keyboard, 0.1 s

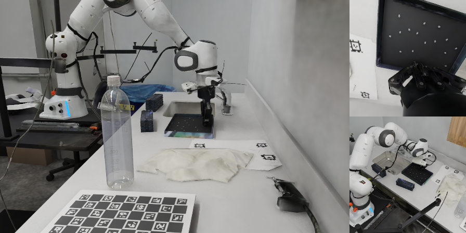R 132 367 1154, 0 100 0, -7 0 100, 17. Camera 387, 0 28 96, 100 1 0

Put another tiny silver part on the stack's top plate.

> f1 x17
